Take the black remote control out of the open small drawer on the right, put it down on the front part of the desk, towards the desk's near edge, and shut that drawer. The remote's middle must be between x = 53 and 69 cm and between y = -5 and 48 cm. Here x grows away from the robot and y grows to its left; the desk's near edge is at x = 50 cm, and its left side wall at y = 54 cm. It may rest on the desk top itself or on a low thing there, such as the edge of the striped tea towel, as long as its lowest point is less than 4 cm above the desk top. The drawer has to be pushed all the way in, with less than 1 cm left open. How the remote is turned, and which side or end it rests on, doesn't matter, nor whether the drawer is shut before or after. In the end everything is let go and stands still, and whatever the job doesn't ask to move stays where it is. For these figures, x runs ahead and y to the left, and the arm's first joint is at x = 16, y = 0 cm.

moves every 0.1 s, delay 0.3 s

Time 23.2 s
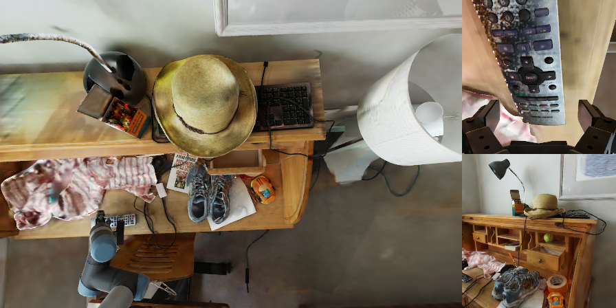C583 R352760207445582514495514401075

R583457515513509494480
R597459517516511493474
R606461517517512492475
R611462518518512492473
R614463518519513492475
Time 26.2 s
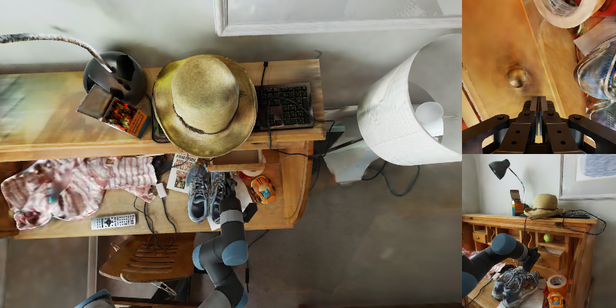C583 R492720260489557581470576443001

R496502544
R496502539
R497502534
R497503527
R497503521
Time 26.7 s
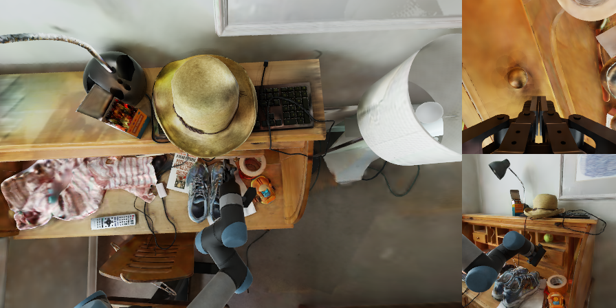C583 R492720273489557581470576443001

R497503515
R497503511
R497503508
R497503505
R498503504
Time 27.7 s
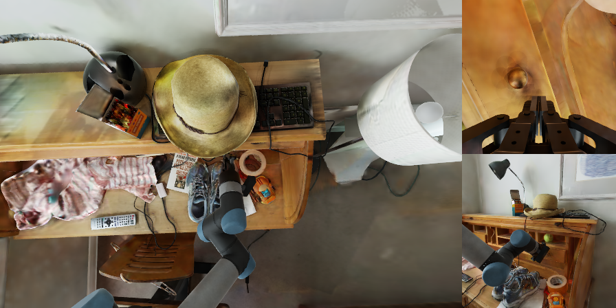C583 R492720281489557581470576443001

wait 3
R500499495
R500498490
R501495477500500500514
R502492466500500500506
R503487453500500500536
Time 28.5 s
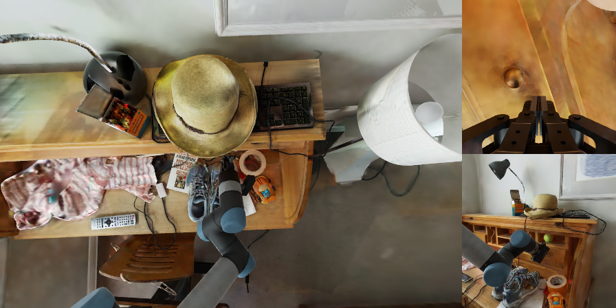C583 R491721282489557581470576442001

R504484444500500500536
R504481438500500500540
R504479435500500500540
R503481444500500500540
R502484453500500500540
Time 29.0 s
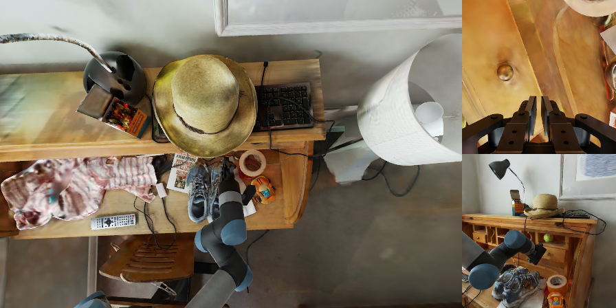C583 R491718272489557581470576442015

R501489468500500500534
R501493480500500500537
R501495488500500500524
R501497493500500500509
R501498496
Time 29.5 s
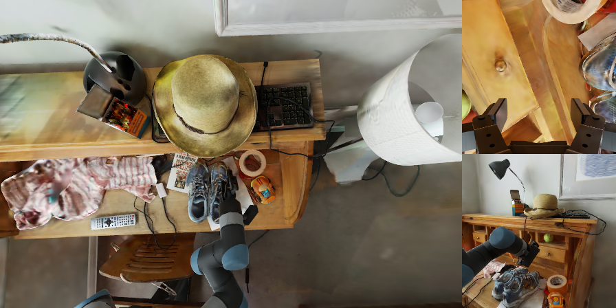C583 R492714257489557581470576442069

R501498497
R500498498
R500499499
R500499499
hold
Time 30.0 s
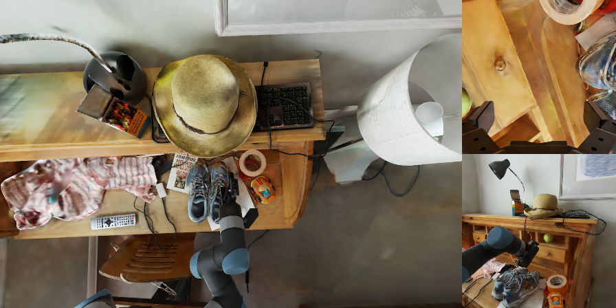C583 R492713255489558581470576442085

hold
hold
hold
hold
hold
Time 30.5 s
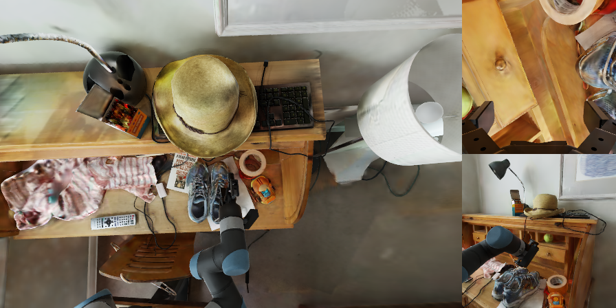C583 R492713254489557581470576442085

hold
hold
hold
hold
hold
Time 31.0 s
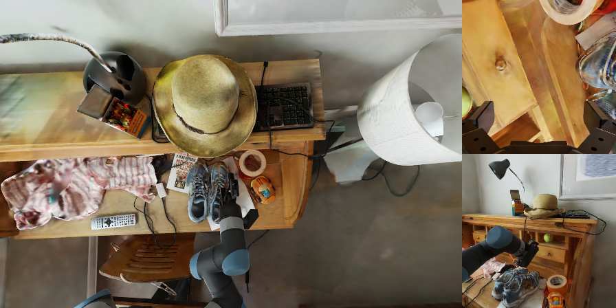C583 R492713254489557581470576442085

hold
hold
hold
hold
hold
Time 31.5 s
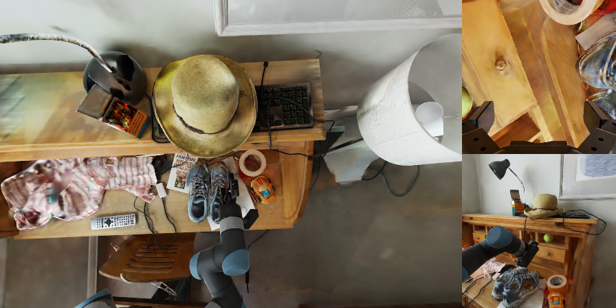C583 R492713254489557581470576442085

done
